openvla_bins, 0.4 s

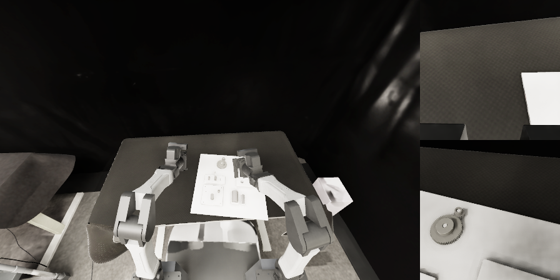R 176 168 918, -14 -15 98, 98 -15 12, 74. L -152 138 944, 11 -17 98, 99 8 -10, 11. Camera 865, -2 -70 -72

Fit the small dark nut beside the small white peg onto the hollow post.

156 138 108 125 139 139 255 164 131 128 134 142 140 0
